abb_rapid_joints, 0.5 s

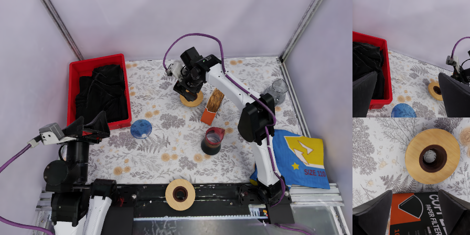R joints 33 129 123 -60 -6 -30, 426 -29 133, 28 31 -91, 88 -46 12, 67. L joints -5 7 33 -15 -7 -23, 196 303 344, 98 5 20, -3 -91 41, 87. Camera -110 27 892, 48 1 -88, -1 -100 -2
T_ROB_R: MoveAbsJ [32.6,129.4,122.6,-59.9,-6.0,-29.7], vmax, fine, tool0;
T_ROB_R: g_MoveTo 66.7;
T_ROB_L: MoveAbsJ [-5.1,7.3,33.5,-15.1,-7.2,-22.8], vmax, fine, tool0;
T_ROB_L: g_MoveTo 87.0;

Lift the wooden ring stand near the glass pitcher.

T_ROB_R: MoveAbsJ [31.7,141.4,137.5,-68.9,-11.2,-35.6], vmax, fine, tool0;
T_ROB_R: g_MoveTo 66.5;
